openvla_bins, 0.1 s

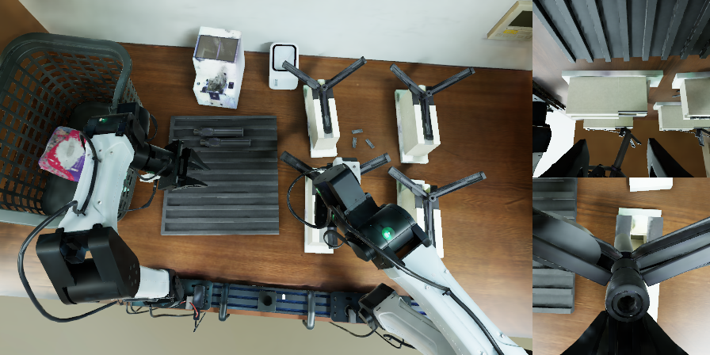R 140 48 694, -7 -16 98, 100 1 7, 19. L -147 -2 747, 70 26 66, 6 -95 31, 35. Camera 897, 1 -30 -95

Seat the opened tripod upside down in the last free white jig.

128 129 129 127 129 128 0 128 128 128 128 128 128 92
